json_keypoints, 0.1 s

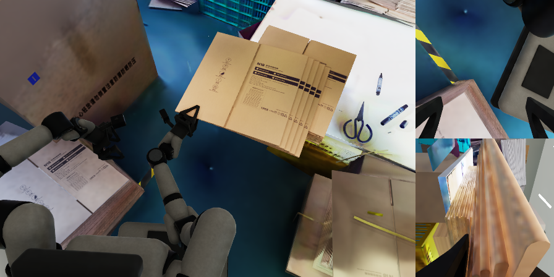R 562 -95 515, 85 -52 2, -1 2 100, 28. L 389 171 519, -3 -47 -88, -87 -42 25, 83. Camera 3 -196 1415, 44 5 -90, 6 -100 -3
{"right": {"points": [459.7, -32.3, 512.9, 562.1, -95.5, 491.1, 561.6, -94.7, 538.9]}, "left": {"points": [392.3, 227.6, 625.2, 344.2, 149.2, 532.4, 433.9, 192.9, 506.3]}}

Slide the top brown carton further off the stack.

{"right": {"points": [455.6, -30.4, 510.8, 557.4, -94.2, 502.9, 557.2, -93.8, 522.9]}, "left": {"points": [398.1, 230.3, 622.1, 352.4, 146.3, 533.3, 439.5, 191.6, 504.6]}}
